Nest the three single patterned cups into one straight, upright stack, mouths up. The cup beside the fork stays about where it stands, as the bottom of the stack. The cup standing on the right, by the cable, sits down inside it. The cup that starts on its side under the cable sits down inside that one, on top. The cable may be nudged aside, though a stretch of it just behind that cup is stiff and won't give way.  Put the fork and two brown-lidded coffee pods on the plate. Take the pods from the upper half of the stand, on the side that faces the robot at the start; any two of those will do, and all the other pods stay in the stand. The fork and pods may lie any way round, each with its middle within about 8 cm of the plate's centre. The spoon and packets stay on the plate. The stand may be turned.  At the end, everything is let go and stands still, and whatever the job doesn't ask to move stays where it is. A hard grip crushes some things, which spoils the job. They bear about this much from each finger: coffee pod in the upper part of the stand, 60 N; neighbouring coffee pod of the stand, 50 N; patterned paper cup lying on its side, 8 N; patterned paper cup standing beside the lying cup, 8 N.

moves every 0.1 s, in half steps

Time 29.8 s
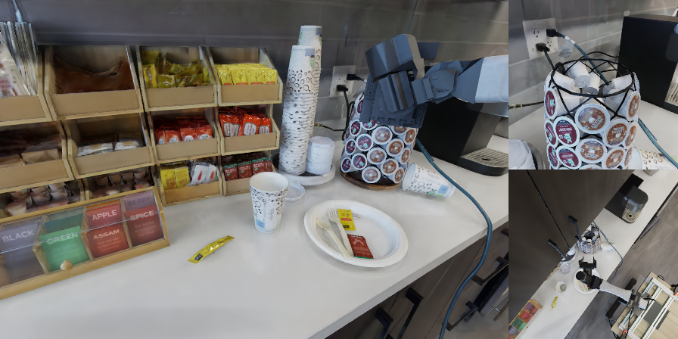C528 R583542392544520588590497456067

R499466507
R497472503
R498476501
R500476500
R500478500
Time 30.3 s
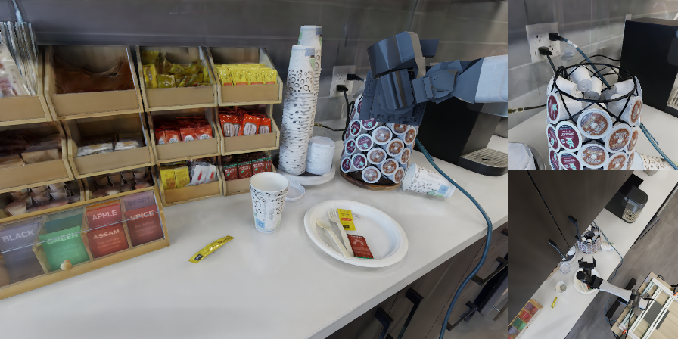C528 R583541393543519588590497457067

R500478500
R500480500
R502486499
R501492497
R503494497
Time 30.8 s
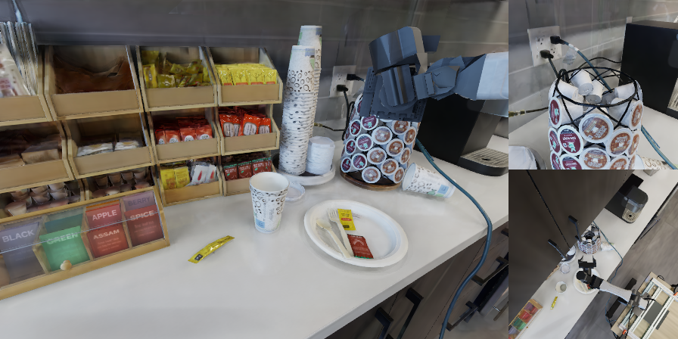C528 R583539393543518589590498457067

R503494497
R503494497
R503494497
R503494497
R501496497
R501496497
R502500499
hold
R500504500
R500504500
R500504500
hold
R500504500
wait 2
R512504525497504499500
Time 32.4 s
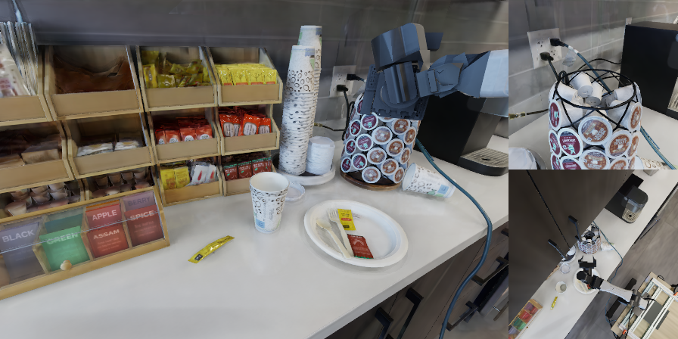C528 R583538393543518589590498457067

R523506551497508499500
R530508574498508501500
R543528593497510497500
R540552583490508493500
R529560568488502488500
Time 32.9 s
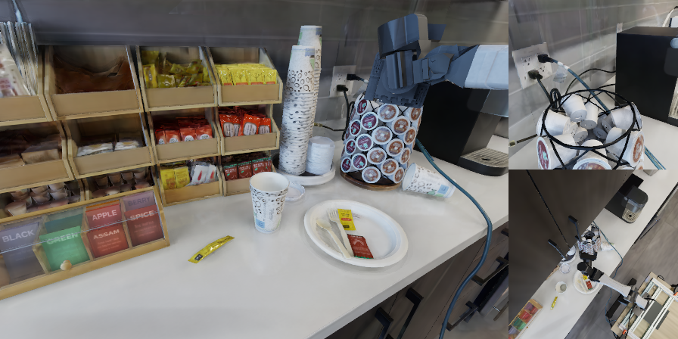C528 R590534406548516586587504451067

R516556554489498490500
R513546547490496492500
R503534536493496494500
R500530524496498495500
R501530517495500494500
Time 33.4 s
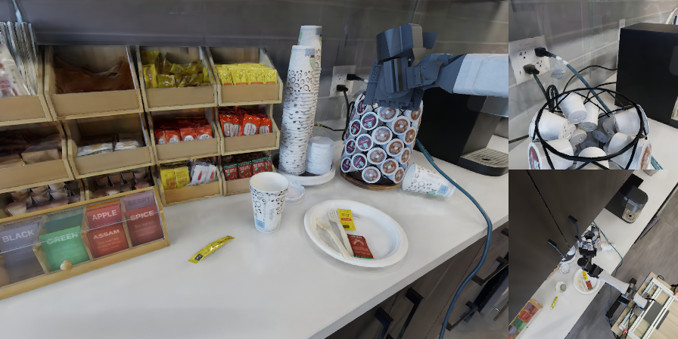C528 R592537411547518587588501452067

R500530515496500495500
R499532516496500495500
R499532516496500495500
R500528515
R502518510
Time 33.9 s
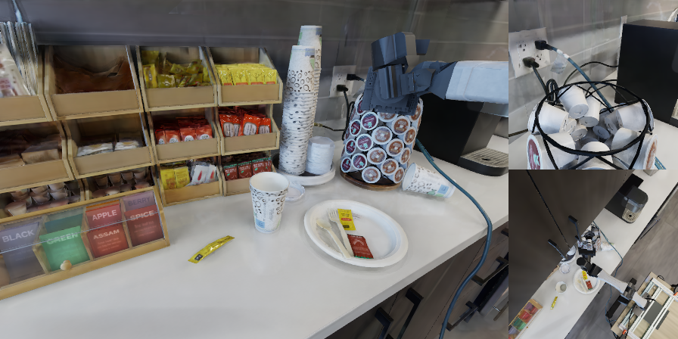C528 R592541412547519586588498452067

R503504505
R501490502
R500488500
R499492498
hold
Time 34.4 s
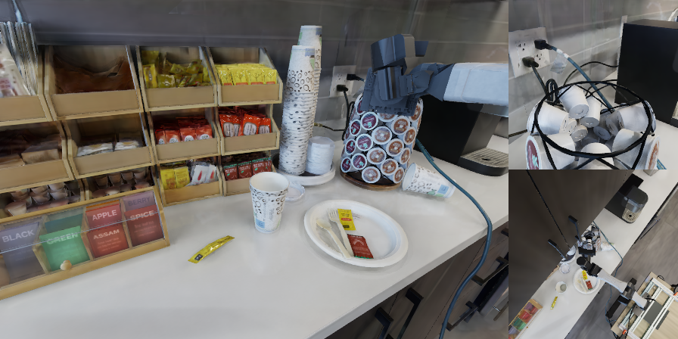C528 R592541413547518586588498452067

hold
hold
R501498497500500500460
R501500497500500500460
R501500497498500501467
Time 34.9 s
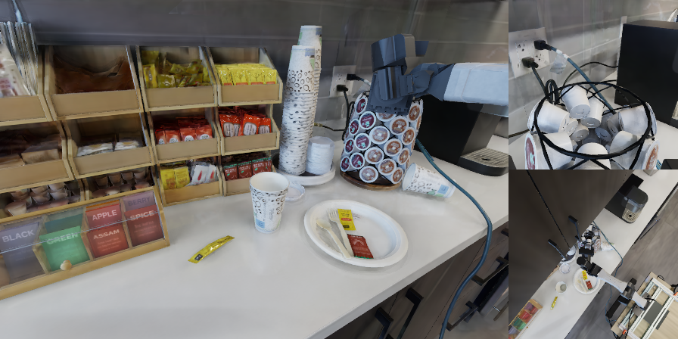C528 R592541413547518586588498452040

R498500496498500501482
R500500496498500501482
R500500496498500501483
R496492486
R491486476
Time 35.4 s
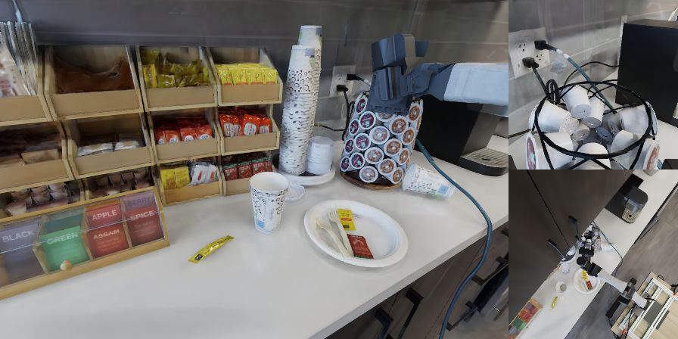C528 R592541413547518586588499452040

R488482464
R483478453
R476474443499502498490
R473472437
R468462422505504502490
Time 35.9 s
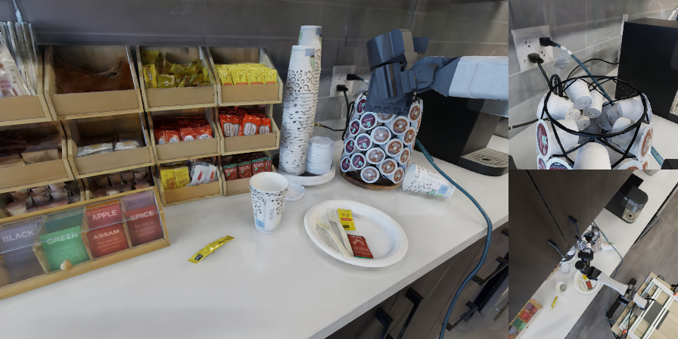C528 R587540406546520586588498453040

R464452409508502503490
R464454402510492507490
R464458402510480508490
R478480415511468510490
R483492435512460512490
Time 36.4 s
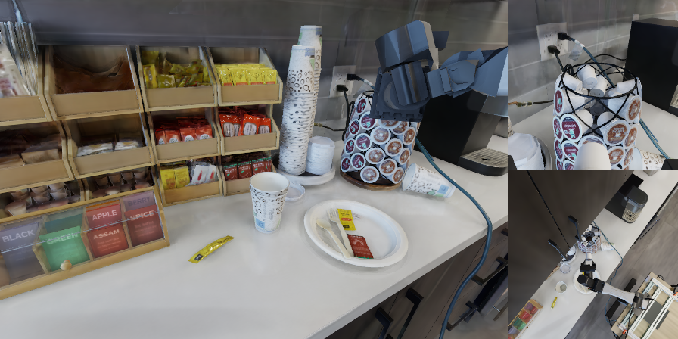C528 R582539386536520591593497464040

R480512439511446510490
R472520436511436510490
R468532422510424508490
R460532413511416510490
R448544416511410510490
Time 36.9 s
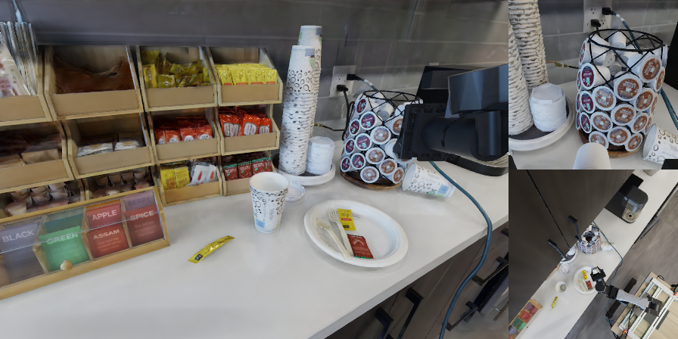C528 R584554370500525597600497501040

R441552424511408510490
R431582459511414510490
R429606489510420507490
R443606515510440507490
R456602520506456504490
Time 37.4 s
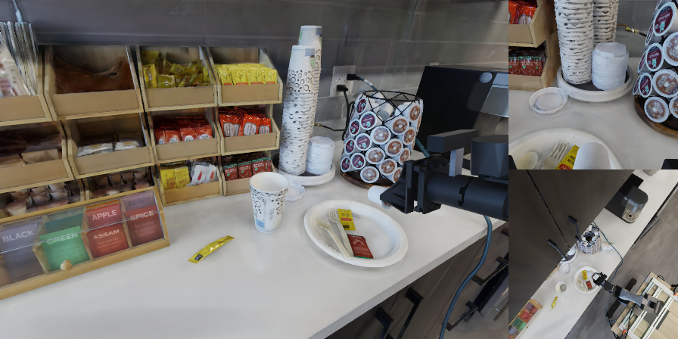C528 R578579364459530586590500543040

R466568513509472505490
R473538513512482508490
R481518511515490509490
R489518510514494507490
R496510506511496504490
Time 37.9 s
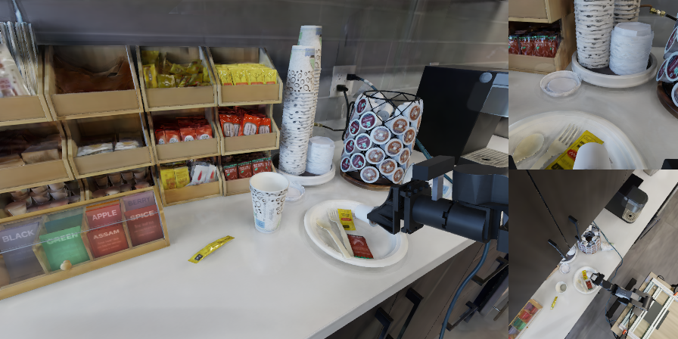C528 R574590365451528583586501550040

R500504504508498503490
R500494504507498501490
R501494506507498501490
R502500504
R502500504
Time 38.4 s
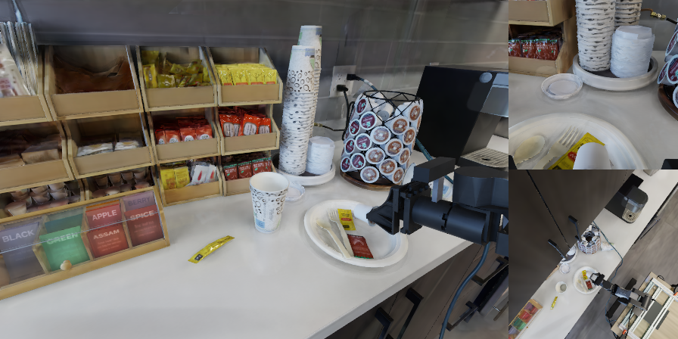C528 R574590365450526583586501551040

R503504503
R503506501
R502506499
hold
hold
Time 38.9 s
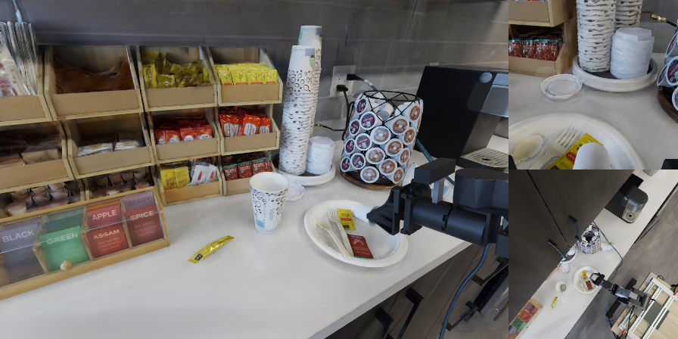C528 R574590365450525583586500552040

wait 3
R500508500
R500512500
R500516500
R500516500
R498508501501500502519
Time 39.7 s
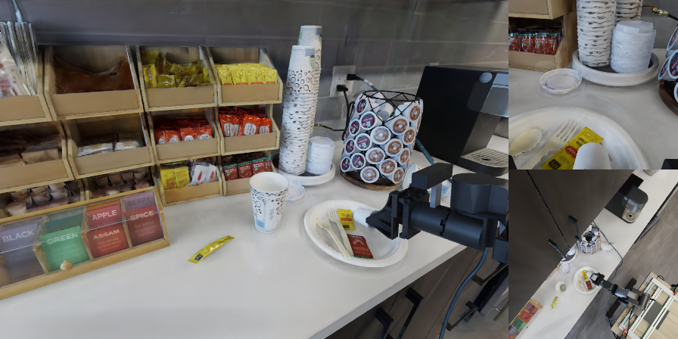C528 R574593365450525583586500552041

R498500501501500502519
R500498500500500500516
hold
hold
hold
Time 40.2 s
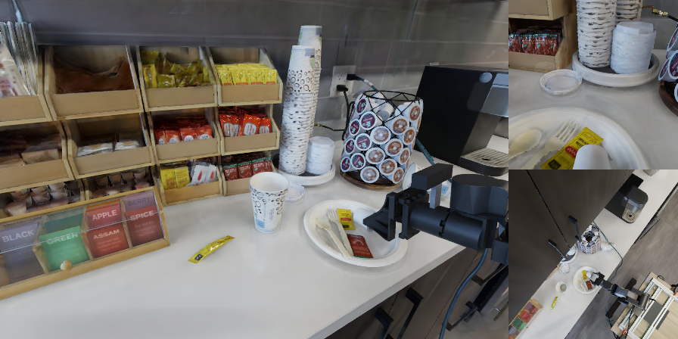C528 R574593365450525583586500552057

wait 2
R501472497
R501444497
R518404483
R532372470503502503500
R567368487503506501511
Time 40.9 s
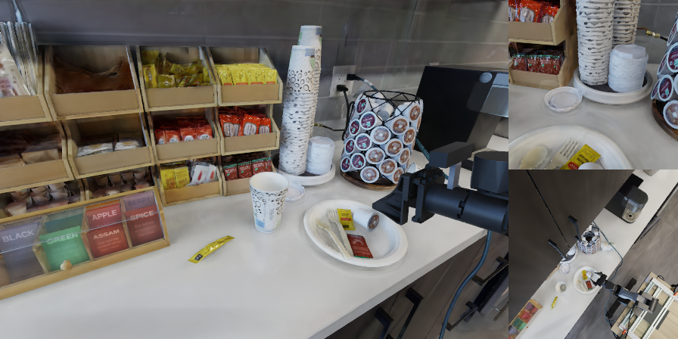C528 R576580364450523583586500552057

R597388506499510498511
R618414527492514493506
R622424534490512492500
R609414540491506495500
R602404545495504498500
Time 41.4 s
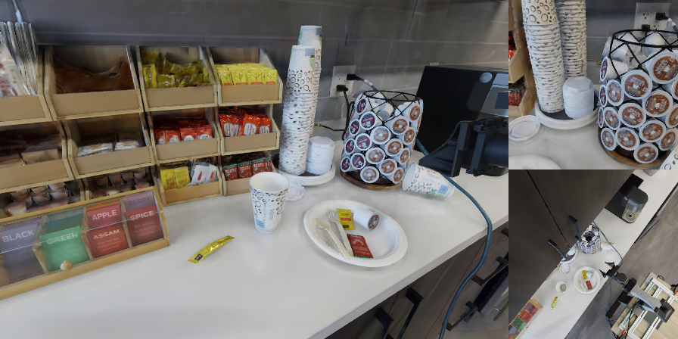C528 R602555372461518590592501540067

R599406553497502497500
R597412557495500498500
R572430570495496498500
R546452585493496499500
R503492578490492498500
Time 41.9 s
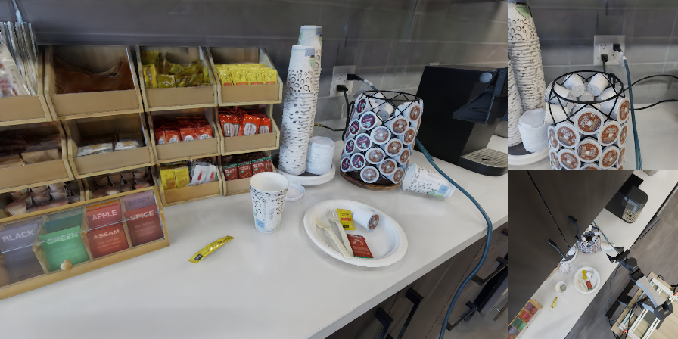C528 R622536386467514593594500534067

R477516559488492499500
R476518529490492498500
R481504511496494500500
R484490503
R486484502
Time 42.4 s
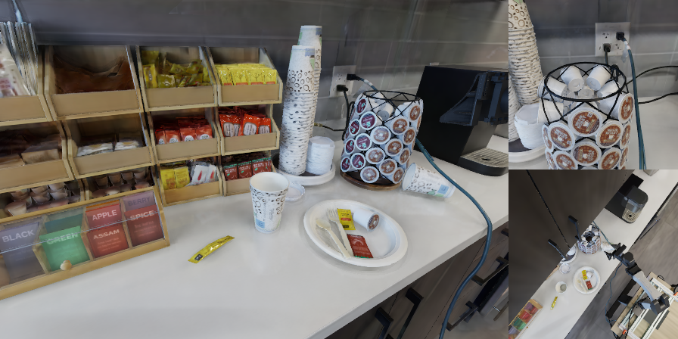C528 R621540394464520591593501536067

R486484502
R487484501
R487486501
R492494502
R497502499
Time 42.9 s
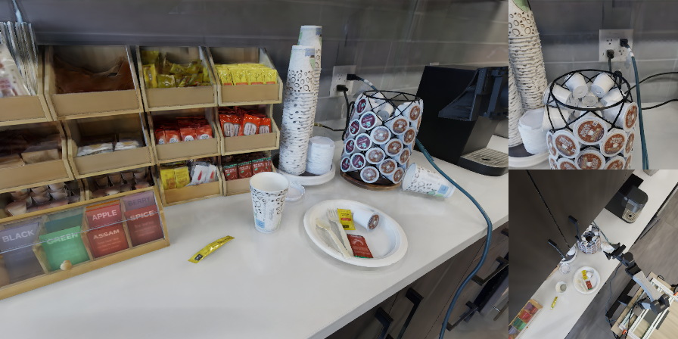C528 R619537394463518591593501538067

R500506500
R500508500
R500506500
hold
hold
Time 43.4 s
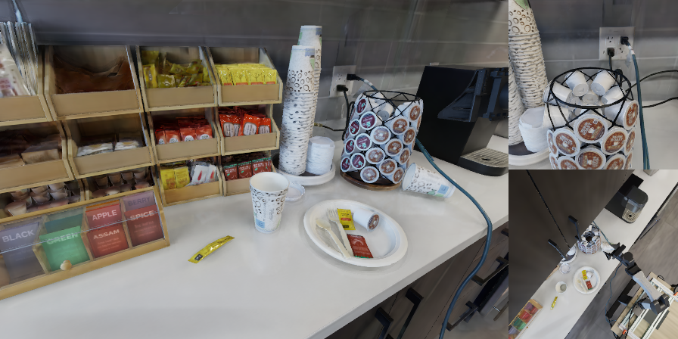C528 R619538394463519591593501538067

hold
R488502526
R474502549500498500500
R463502572
R461502578
R469504567
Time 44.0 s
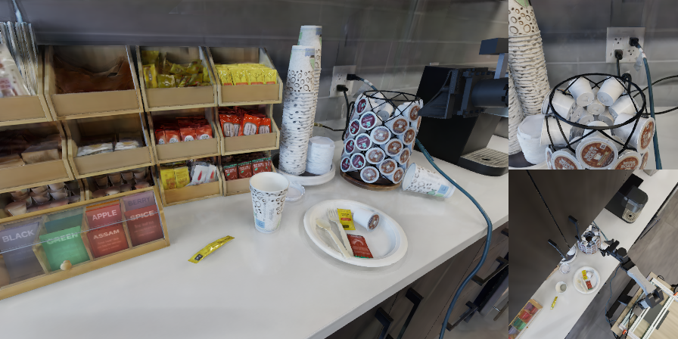C528 R612540405460520589591501541067

R479504556
R490506544
R493506543
R498502529
R501500517
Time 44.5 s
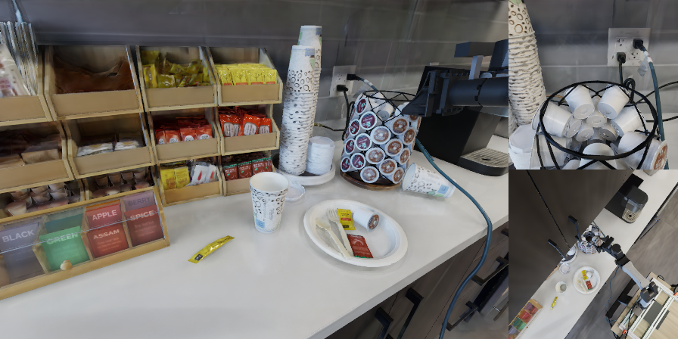C528 R608541413460520589591501541067

R504498505
R506496504
R506496504
R505496502
R503496503
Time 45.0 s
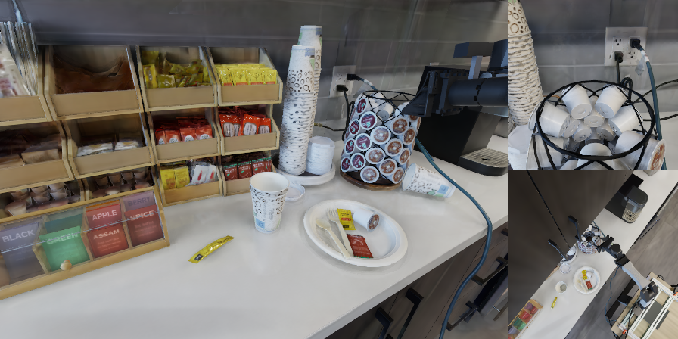C528 R609541414461520590592501539067

hold
hold
hold
hold
hold
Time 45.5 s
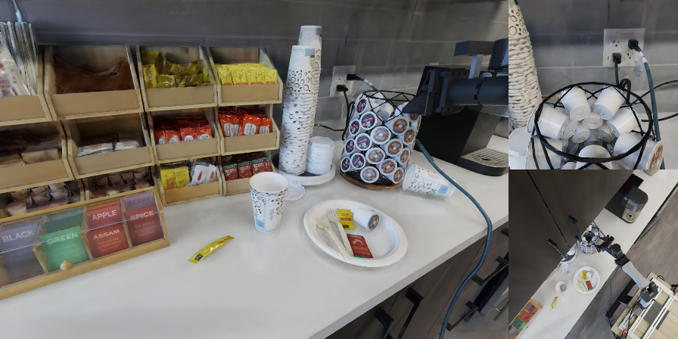C528 R609541414462519590592501539067

R499502498499498498460
R499502498499498498460
R499502498499498498467
R497502499500498500483
R499502498500498500483
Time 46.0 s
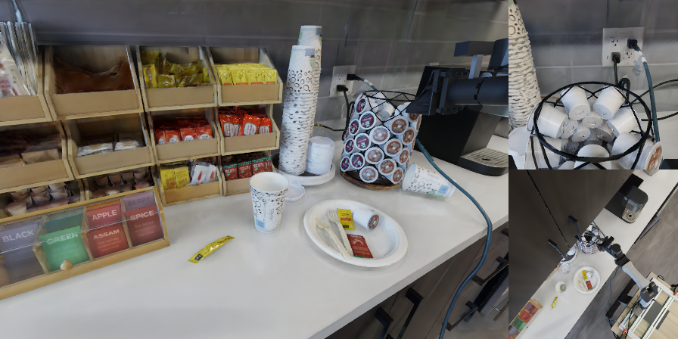C528 R609541414462520591592501538040

R499500498500498500483
R505490487
R508480474
R515476460
R521472446
R527466430503498501490
R531460424
R541458408507500501490
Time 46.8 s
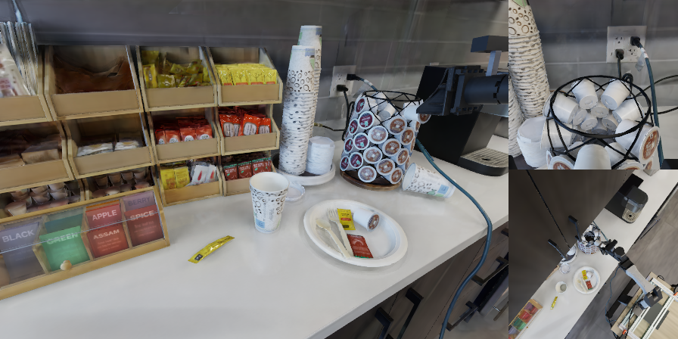C528 R611538404461521590592502540040

R548454394509500500490
R520484376509498500490
R488508369508494498490
R453542370506492499490
R427558375504490498490
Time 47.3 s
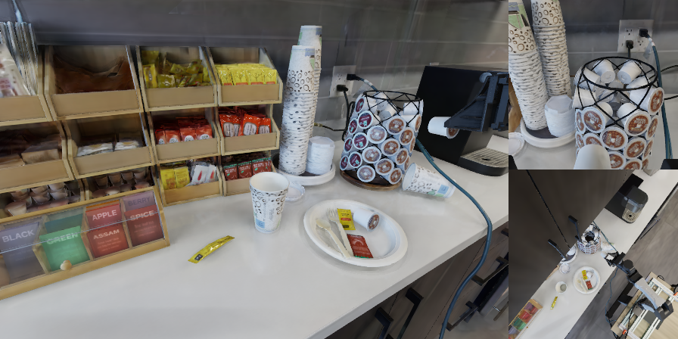C528 R612540382458521588591502542040

R422562379506492499490
R429554385509496500490
R428554401511498504490
R423556414512500508490
R416576446513500509490
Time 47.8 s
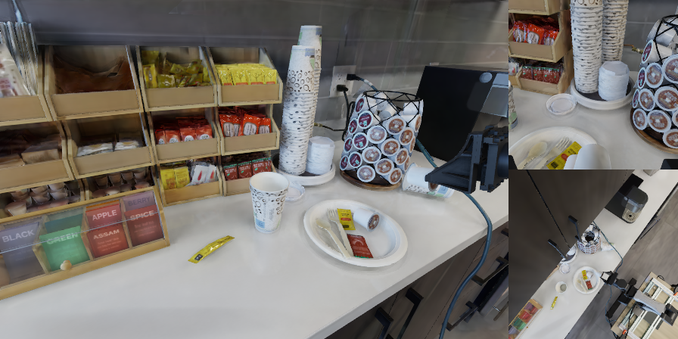C528 R589561354446527580583500556040

R412594472511500510490
R425600499509502509490
R439594506509504509490
R466556513512506512490
R483530516516506515490
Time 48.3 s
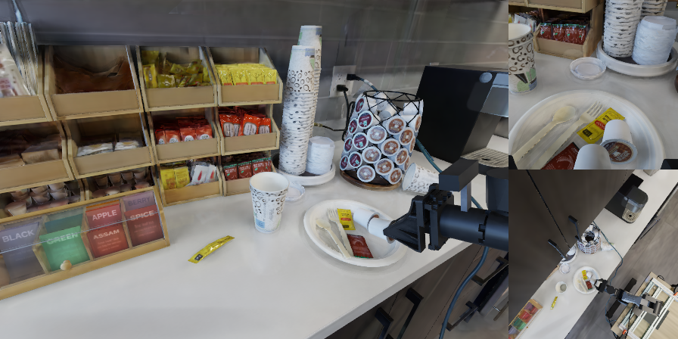C528 R575588350444533576580499560040

R497508517516508517490
R503504512513506514490
R505494506512506512490
R505486506510506511490
R507482506509506509490
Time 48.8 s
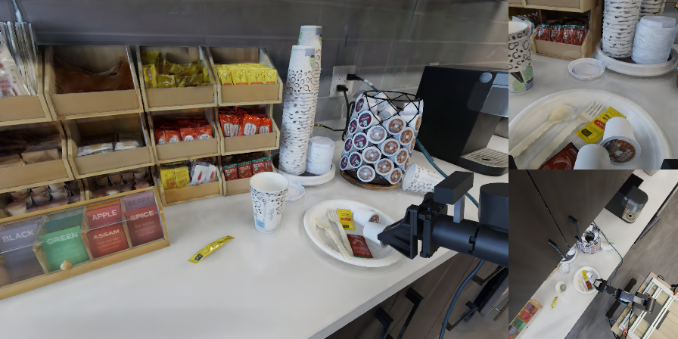C528 R574592351443528577581499559040

R506484504506506508490
R507488501504504505490
R509492500504504505490
R509494500
R506494499
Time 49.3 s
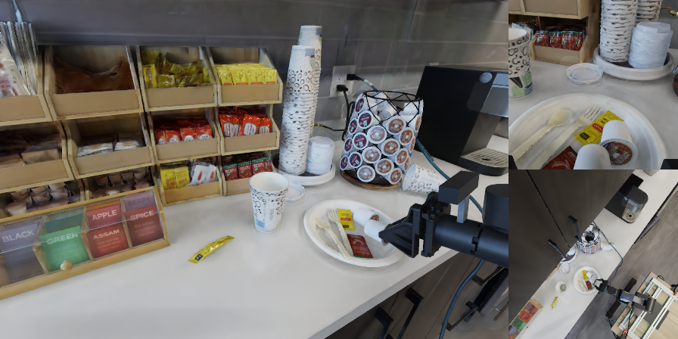C528 R575591351444525579581500558040

R503494503
R501496502
hold
hold
hold
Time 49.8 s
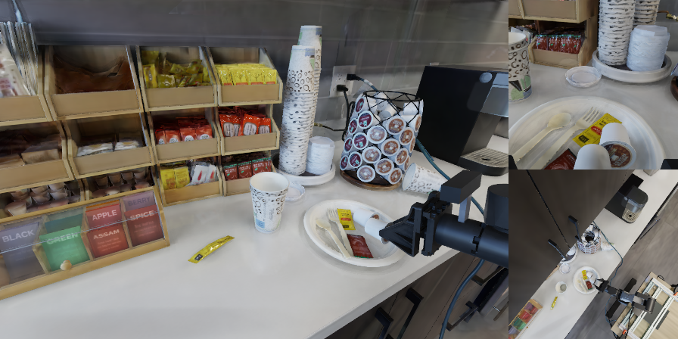C528 R575590352444524579582500558040

hold
R501506497
R498512496
R497516495
R495520494
R496518491497500499519
R495510494499500498519
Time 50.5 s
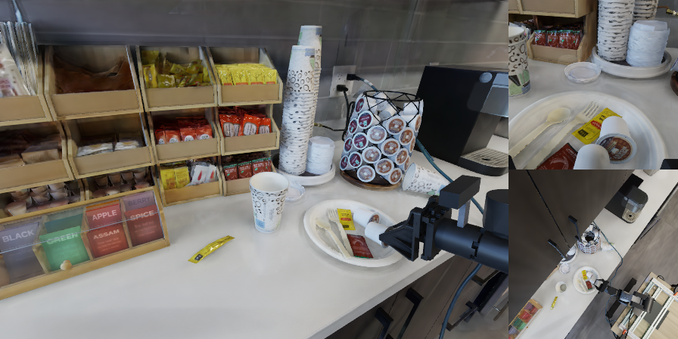C528 R575592351445525580582500557050

R494504496500500500517
R495504498
R496504495
R496506495
R497480495
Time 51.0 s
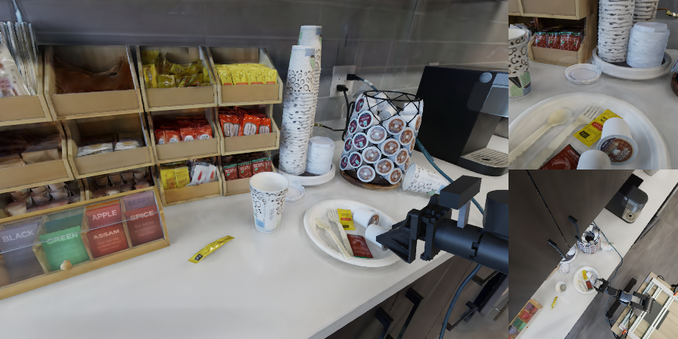C528 R575592351445524580582500557059

R500452496
R524416485497498497500
R546386475498496496500
R591414496491490484515
R633468520481486469515
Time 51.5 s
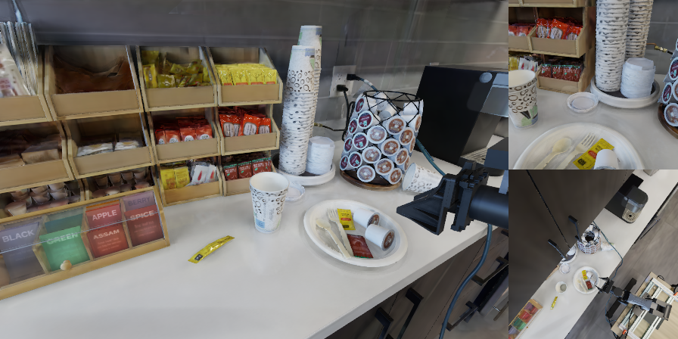C528 R583570351444518581582500557070

R659526539469480453509
R654542532465472448500
R635528521466460454500
R627508518470456459500
R626502521472454462500
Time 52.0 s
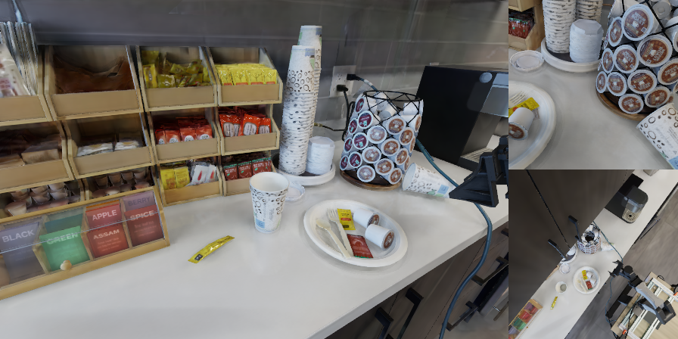C528 R618570366451544575579487559074

R628510520470454463500
R629518517468456464500
R629520517469458466500
R620532531471460467500
R612542543472462469500
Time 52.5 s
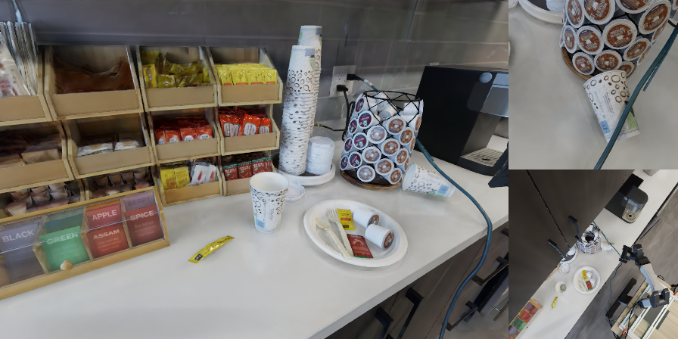C528 R647572380454566559565480573074

R598562558474464472500
R589572569477466473500
R567580559480474476500
R548580546484480479500
R516570521489486485500
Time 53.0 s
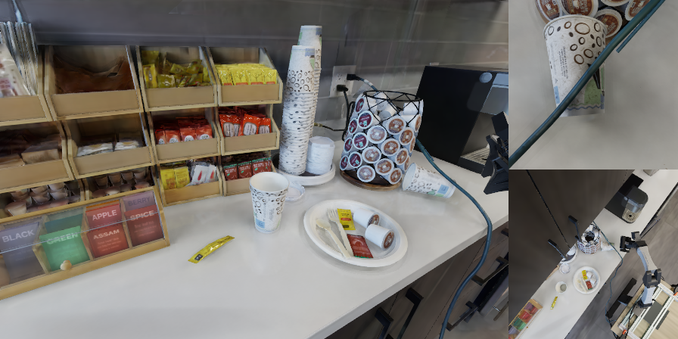C528 R661588396456579544551481584074

R496560511494490492500
R482540508497494495500
R470528516501494497500
R477520513
R489516505
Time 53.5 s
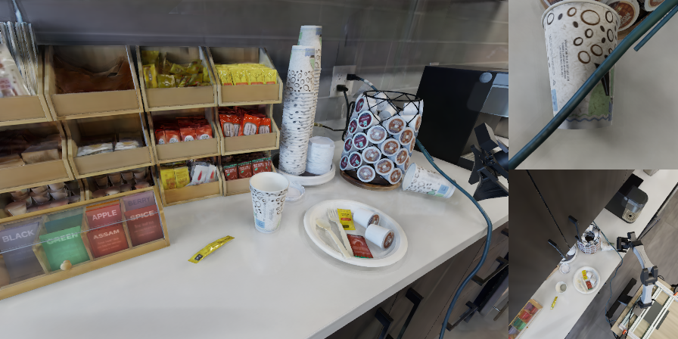C528 R657594399457580541546481587074

R502512499
R505508497
R505508496
R504510494
R504510494
R504508494
